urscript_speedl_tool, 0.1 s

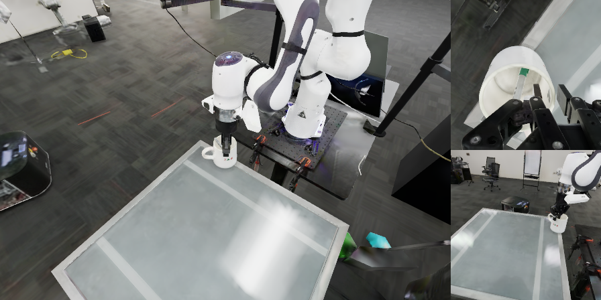R 3 585 496, -1 100 -5, -1 -5 -100, 27. Camera 686, 0 76 65, 100 0 0

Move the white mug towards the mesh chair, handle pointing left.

speedl(in_tool([0.000, 0.000, 0.000, -0.04, 0.02, 0.03]), a=5)
rq_move(179)
